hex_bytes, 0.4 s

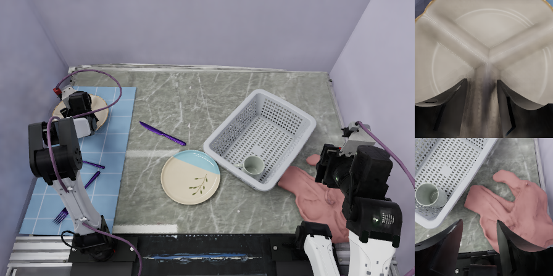R 328 681 330, 8 57 82, 99 1 -10, 46. L -468 928 634, -55 58 60, 74 0 67, 40. Camera 961, 1 86 52, 100 -2 0

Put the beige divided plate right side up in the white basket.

8008008008008008007647938098608018027EF89F
